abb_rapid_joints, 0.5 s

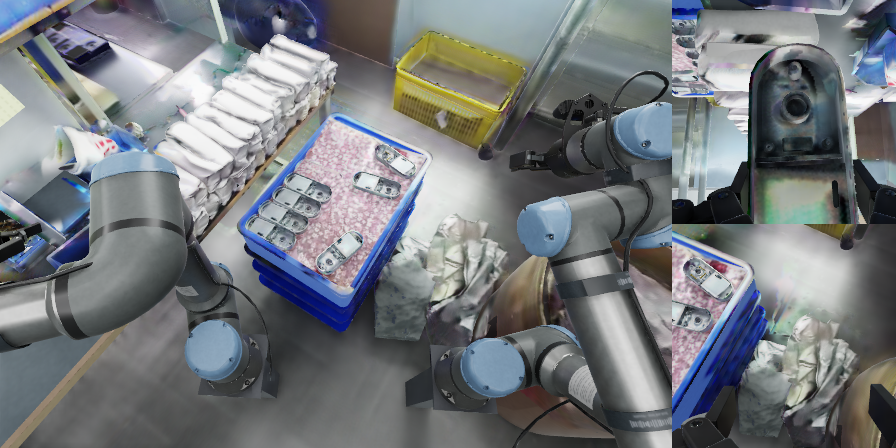R joints -73 -55 -112 -76 82 15, 377 -369 424, 48 0 -88, -2 -100 -1, 87. L joints 20 -88 -87 -148 53 -26, 184 656 423, 79 -38 -48, 44 90 0, 66. Camera -136 39 1046, 49 2 -87, 6 -100 1
T_ROB_R: MoveAbsJ [-73.3,-54.6,-111.5,-76.1,82.1,14.8], vmax, fine, tool0;
T_ROB_R: g_MoveTo 87.2;
T_ROB_L: MoveAbsJ [20.3,-87.9,-87.2,-147.7,53.1,-25.9], vmax, fine, tool0;
T_ROB_L: g_MoveTo 66.4;

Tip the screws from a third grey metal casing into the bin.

T_ROB_R: g_MoveTo 87.3;
T_ROB_L: MoveAbsJ [18.5,-85.7,-84.1,-144.4,55.2,-31.4], vmax, fine, tool0;
T_ROB_L: g_MoveTo 36.1;
